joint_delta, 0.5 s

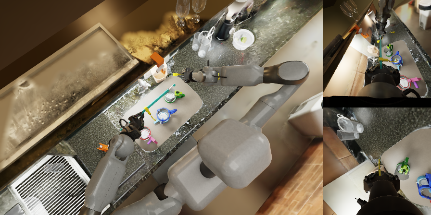R joints 99 30 -146 123 -106 34 -4, 502 -302 176, 62 5 -78, -69 52 -51, 12. L joints -84 -29 108 -131 -63 23 18, 408 53 288, 43 -62 -65, -87 -7 -50, 12. Camera 132 133 1272, 23 -18 -96, -62 -79 0

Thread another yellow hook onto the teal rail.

R543493578570742532206488 L500500500500500500500488
